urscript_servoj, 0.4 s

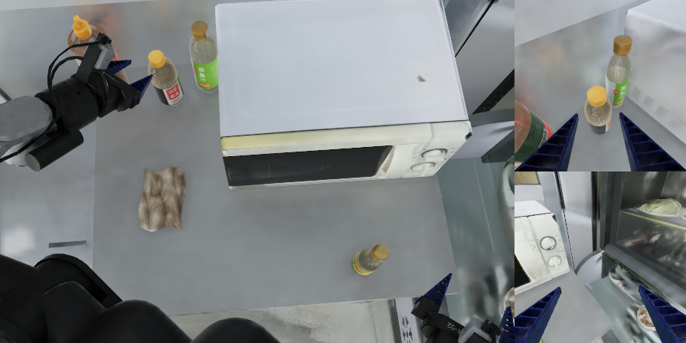R joints 10 -20 5 -136 -9 39 -82, 441 -220 243, 96 15 -24, 16 -99 4, 103. L joints 43 78 16 -108 -24 6 -14, 378 535 209, 88 8 -47, 9 -100 0, 55. Camera 138 9 1124, 24 21 -95, 66 -76 0
servoj([0.1806, -0.3478, 0.0912, -2.3712, -0.1551, 0.6837, -1.4332]) # right
rq_move(0) # right
servoj([0.7540, 1.3640, 0.2713, -1.8931, -0.4208, 0.1029, -0.2516]) # left
rq_move(119) # left

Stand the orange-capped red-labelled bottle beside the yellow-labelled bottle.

servoj([0.4373, 1.3974, 0.0019, -1.7260, -0.4098, 0.1002, -0.2533]) # left
